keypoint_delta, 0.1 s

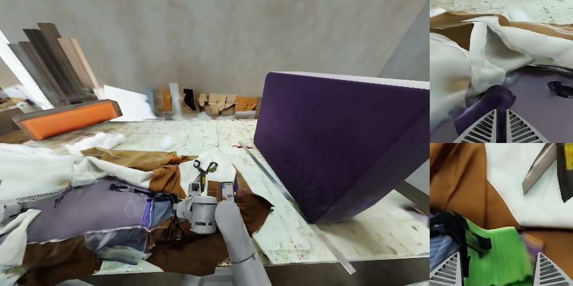R -155 609 332, -38 79 48, 93 34 16, 85. L -648 450 290, 1 65 76, 100 4 -5, 8. Base. Camera 711, 0 55 83, 100 0 0

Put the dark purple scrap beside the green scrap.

R509483497504501501494498499 L498484495505493504516494505 B500500500
